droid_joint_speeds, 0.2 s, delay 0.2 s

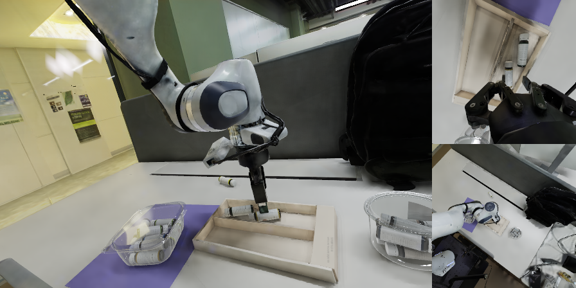R joints -6 39 -8 -112 11 151 49, 597 -148 44, 1 -1 -100, 94 34 1, 46. Camera 154 -334 341, 82 52 -24, 48 -85 -22

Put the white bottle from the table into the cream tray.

[0.14, 0.12, -0.02, 0.24, 0.03, -0.14, 0.37, 0.42]
